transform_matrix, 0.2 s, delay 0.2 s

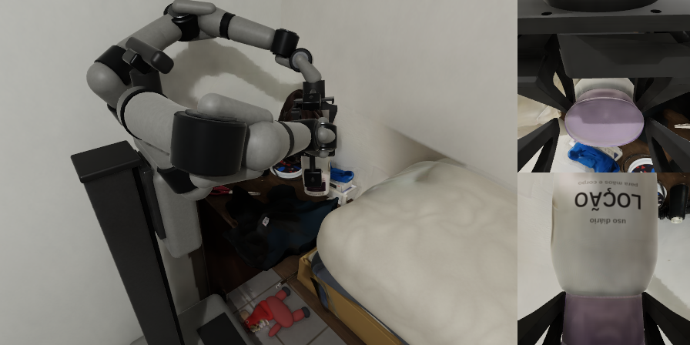R 356 -166 347, 66 51 -55, -68 72 -15, 59. L 363 -155 380, -10 -29 -95, -67 73 -15, 71. Camera -196 -680 763, 48 67 -56, 82 -58 0
right matrix: -0.317 -0.682 0.659 0.356 -0.472 0.716 0.515 -0.166 -0.823 -0.148 -0.549 0.347; gripper: 0.059
left matrix: -0.734 -0.671 -0.104 0.363 -0.623 0.726 -0.291 -0.155 0.271 -0.148 -0.951 0.380; gripper: 0.071

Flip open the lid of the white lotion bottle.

right matrix: -0.317 -0.681 0.659 0.356 -0.472 0.717 0.513 -0.167 -0.822 -0.149 -0.549 0.347; gripper: 0.019
left matrix: -0.734 -0.671 -0.104 0.362 -0.624 0.727 -0.285 -0.155 0.267 -0.144 -0.953 0.378; gripper: 0.062
